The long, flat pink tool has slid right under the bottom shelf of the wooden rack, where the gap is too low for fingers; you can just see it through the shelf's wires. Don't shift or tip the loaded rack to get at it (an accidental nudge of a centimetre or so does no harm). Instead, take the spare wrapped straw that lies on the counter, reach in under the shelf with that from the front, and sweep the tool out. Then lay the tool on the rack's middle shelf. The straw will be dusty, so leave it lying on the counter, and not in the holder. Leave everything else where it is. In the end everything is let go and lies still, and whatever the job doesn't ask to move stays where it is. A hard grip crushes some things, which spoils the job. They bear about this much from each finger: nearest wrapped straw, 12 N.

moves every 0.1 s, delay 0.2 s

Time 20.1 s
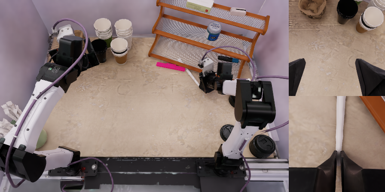C561 R571742397464571561586500551004 L438673384482555582594486530086

R479498458500488501500
R480499455499488502500
R480500453499488502500
R481500451498490502500
R481500450498492502500
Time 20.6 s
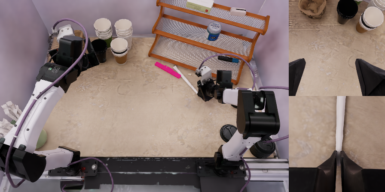C561 R567741385459571558581499558004 L438673384482555582594486530086

R482501450498495502500
R485503449498497502500
R491504451497505502500
R498505454497513502500
R504506464497518502500
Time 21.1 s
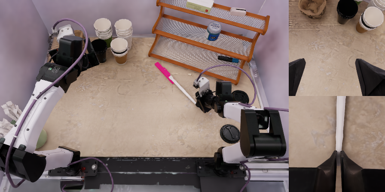C561 R563740369456570556578498563004 L438673384482555582594486530086

R508508471496520502500
R508510480496518501500
R507511484495514501500
R503510488496509501500
R502508490497506501500
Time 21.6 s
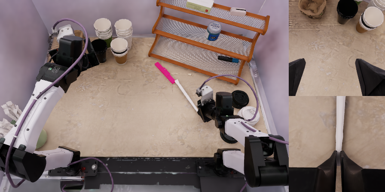C561 R565740360466570563587498549004 L438673384482555582594486530086

R500508491497504501500
R499508490498502501500
R498507491
R498507491
R498504494
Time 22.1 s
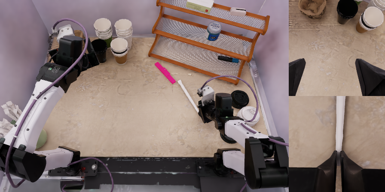C561 R566741359469571563590500544004 L438673384482555582594486530086

R498501498
hold
hold
hold
hold
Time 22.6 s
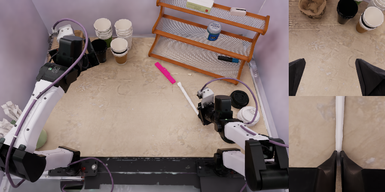C561 R565742357469571563590500543004 L438673384482555582594486530086

R500500499500500500540
R500500499499500500540
R500500499499500500540
R500501500499500500516
R501500500499500500512
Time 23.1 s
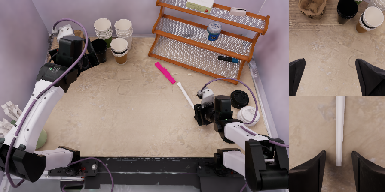C561 R565742357469571564590500543044 L438673384482555582594486530086

R501500500
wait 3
R500494500501500500500
R500487501502500501500
R496472508505499503500
R492458517509499504500
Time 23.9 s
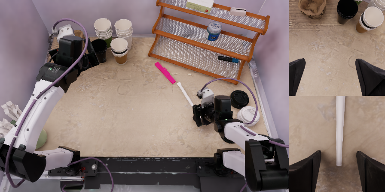C561 R565742357469571563590501543058 L438673384482555582594486530086

R478456541513497506500
R467463559515495508500
R457477572514493509500
R455482581516493510500
R453478587521493511500
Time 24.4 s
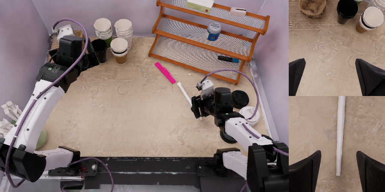C561 R560732366465565567589500546058 L438673384482555582594486530086

R451468593526493512500
R454469586525493512500
R458473575522494511500
R467475558519495509500
R472477546516496508500
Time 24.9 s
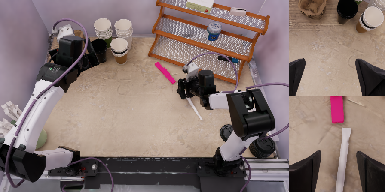C561 R545735396454553571585502553058 L438673384482555582594486530086

R478478532513496507500
R483480524511497506500
R487481516509497504500
R489482512508498504500
R490483510507498503500
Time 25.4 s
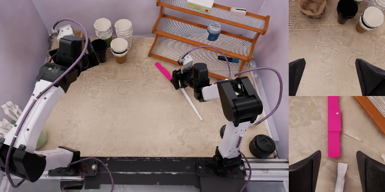C561 R540734406450545574584502555058 L438673384482555582594486530086

R491484509507498503500
R491485508506498503500
R492485508506498503500
R492486508506498502500
R495490505504498502500
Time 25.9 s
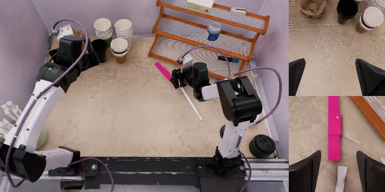C561 R539733407450543575583501555058 L438673384482555582594486530086

R497495502
R500500500
R501502499
R502502499
R502502499
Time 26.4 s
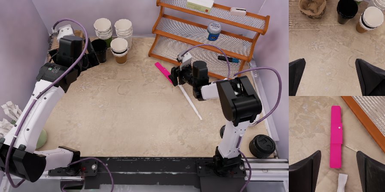C561 R537729409447538576582500557058 L438673384482555582594486530086

R502502500
R502502500
R502502500
R502502500
R501502499
hold
hold
hold
R501502499
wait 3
R496505502
R491509504
R491517505
R490519506
R492516507
R494510510505500501500
R494502511506500501500
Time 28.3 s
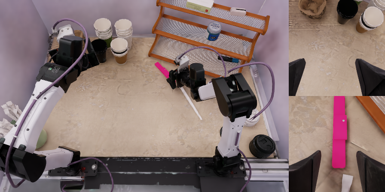C561 R535738408447543573581503558058 L438673384482555582594486530086

R494497511506500501500
R495498507505500501500
R496499505504500500500
R496499503
R496499502
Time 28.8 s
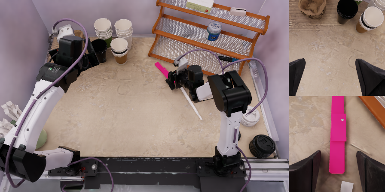C561 R535741410446541574581502558058 L438673384482555582594486530086

R497499501
R497499501
R497499501
R497499501
R498499501
hold
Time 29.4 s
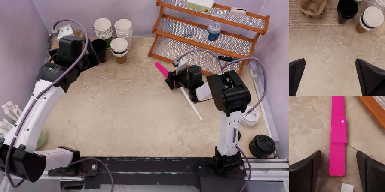C561 R534741411446540575581501558058 L438673384482555582594486530086

hold
hold
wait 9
R500499501500500500460
R500499501500500500460
R500499500500500500460
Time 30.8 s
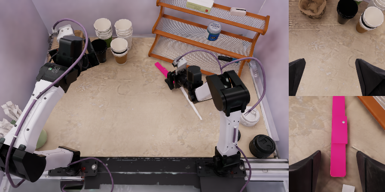C561 R534741411446539575581501558053 L438673384482555582594486530086

R500500499500500500476
R500500499499500500476
R500500499499500500476
hold
hold
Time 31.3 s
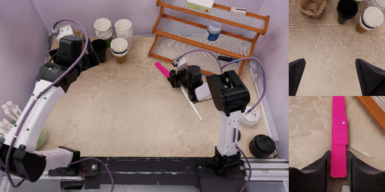C561 R533741411447539575582501558025 L438673384482555582594486530086

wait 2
R500490500500500501490
R500481500
R499459497501503501490
R498437495502506501490
R494416492503512501490
R492407488503516502490
R493411484500520501490
R497419482497524501490
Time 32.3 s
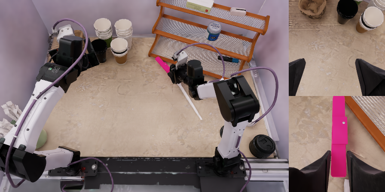C561 R532725409450538578584499554025 L438673384482555582594486530086

R509433495495525500490
R519443507494525500490
R532470530494520499490
R539493544494515499490
R543514555494509499490
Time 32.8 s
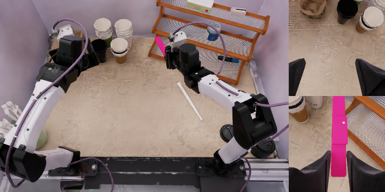C561 R527691408466534588593499536025 L438673384482555582594486530086

R542526560493506499490
R535521559496501499490
R528508559
R525501558502497501490
R525502557502497501490
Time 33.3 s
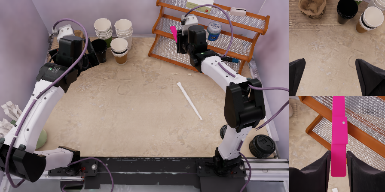C561 R543695430479541589597500523025 L438673384482555582594486530086

R519510541502497501490
R512517525501497500490
R505517509500497500490
R501508506502497500490
R501502505503498501490
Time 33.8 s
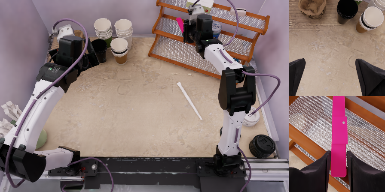C561 R551699446479542588597500523025 L438673384482555582594486530086

R501500505504498501490
R501500505504499501490
R502501505503499501490
R502502504503499501490
R502502504
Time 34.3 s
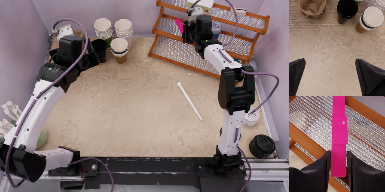C561 R550700447477542588597501525025 L438673384482555582594486530086

R503503503
R503504502
R503504501
R502502501
hold
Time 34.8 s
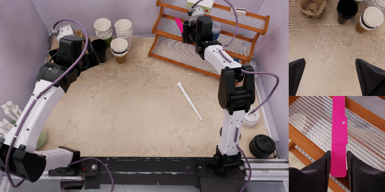C561 R551701448476539589597501526025 L438673384482555582594486530086

hold
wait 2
R500500499500500499528
R500500499500500499528
R500500499499500500526
hold
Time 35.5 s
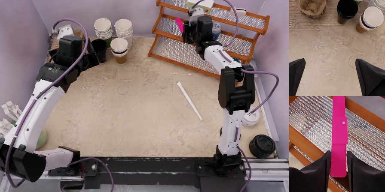C561 R551701448476539589597500526038 L438673384482555582594486530086

R500502499
R500502499
R500501499
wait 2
R500495498
R501488498
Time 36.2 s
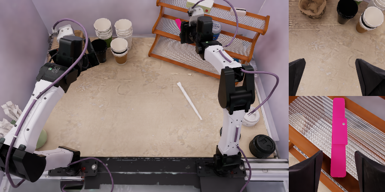C561 R551701448476539589597500526052 L438673384482555582594486530086

R503475488501501500500
R506463478502503500500
R508457456502507500500
R508453438504511501500
R502459433504515501500
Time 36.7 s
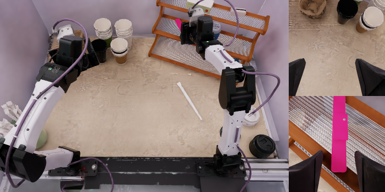C561 R552700445477542588597501526052 L438673384482555582594486530086

R493467437504516501500
R489480453503514501500
R493493464501513501500
R502500480500511501500
R506500488500509500500
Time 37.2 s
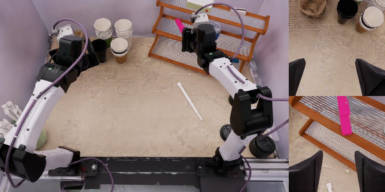C561 R549687422488539591599500513052 L438673384482555582594486530086

R505497493501506501500
R502495494501504501500
R500495494501503501500
R500494494
R499494494
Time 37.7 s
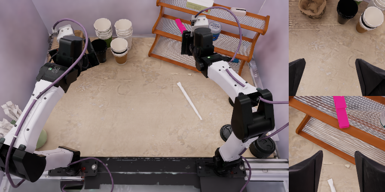C561 R551689420494540592600499507052 L438673384482555582594486530086

R499495495
R500497498
hold
R500503501
R500503501
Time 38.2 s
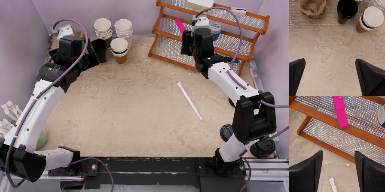C561 R551686419495538592600500505052 L438673384482555582594486530086

R500503501
R500503501
R500503501
R500503501
R500503501
R500503501
R500503501
R500503500
R500503501
R500503500
R499502501
R499502500
R500502501
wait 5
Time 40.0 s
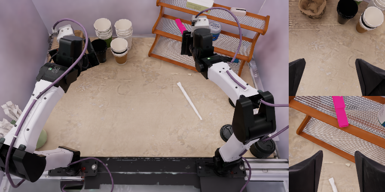C561 R551687419496539592600500505052 L438673384482555582594486530086

hold
hold
hold
hold
hold
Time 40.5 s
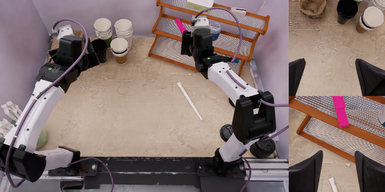C561 R551687419495539592600500505052 L438673384482555582594486530086

hold
hold
hold
hold
hold
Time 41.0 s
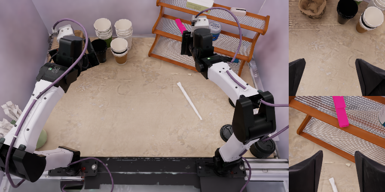C561 R551687419495539592600500505052 L438673384482555582594486530086

done
